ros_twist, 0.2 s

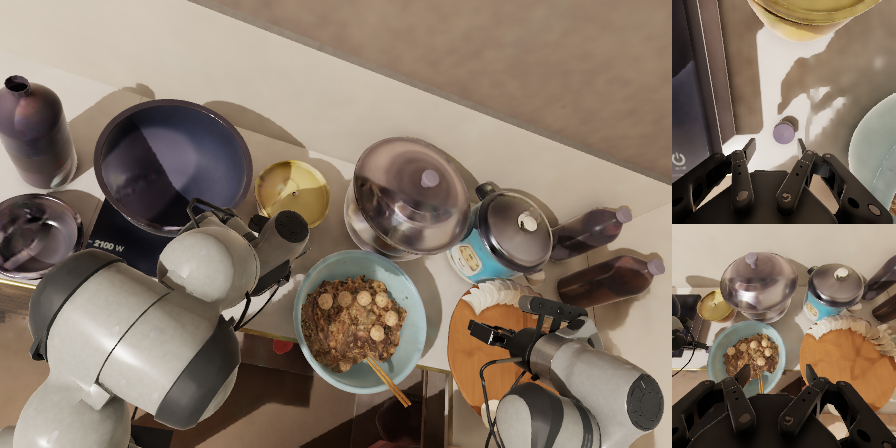R 343 -358 395, 46 1 -89, 0 -100 -1, 88. L 436 86 62, 0 0 -100, -5 -100 0, 69. Camera 76 227 1175, 44 -26 -86, 13 -93 34

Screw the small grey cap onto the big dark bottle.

right_twist: {linear: {x: 0.000, y: 0.000, z: 0.000}, angular: {x: 0.00, y: 0.00, z: 0.00}}
right_gripper: {position: 0.088}
left_twist: {linear: {x: 0.007, y: -0.005, z: -0.031}, angular: {x: 0.00, y: 0.00, z: 0.00}}
left_gripper: {position: 0.070}
